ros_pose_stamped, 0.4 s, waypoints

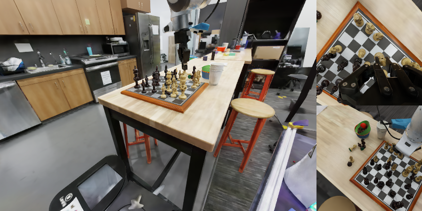R 530 -99 135, -12 -10 -99, -80 60 4, 21. Camera 152 424 271, 65 -58 -49, -67 -74 -3
pose: {position: {x: 0.5304, y: -0.0991, z: 0.1347}, orientation: {x: 0.446, y: -0.892, z: 0.017, w: 0.076}}
gripper: {position: 0.0206}

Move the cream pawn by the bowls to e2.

pose: {position: {x: 0.5248, y: -0.0987, z: 0.0729}, orientation: {x: 0.439, y: -0.895, z: 0.033, w: 0.070}}
gripper: {position: 0.0002}
